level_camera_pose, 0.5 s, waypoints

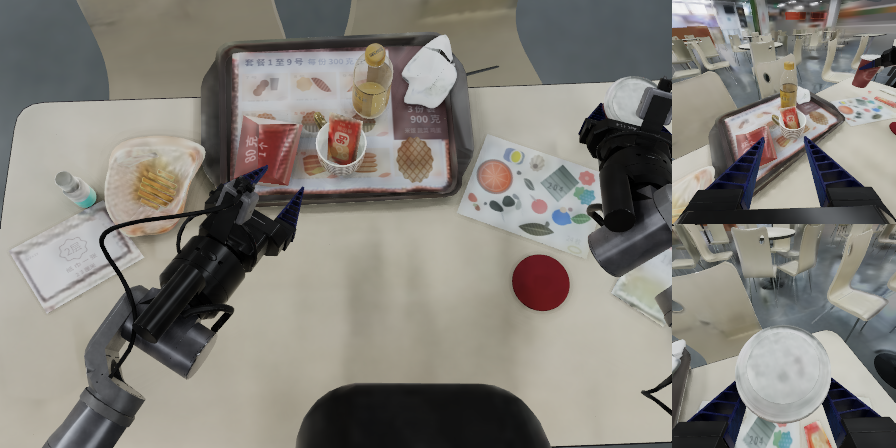R 440 1008 427, 22 53 82, 97 0 -26, 77. L -78 980 311, 50 31 81, 85 0 -53, 60. Camera 1134, 0 97 25, 100 0 0
R610752357522553582597500474077 L481745328550531581585500447060

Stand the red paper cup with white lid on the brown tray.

R563750353491553584599500511075 L480745328550531581585500447060
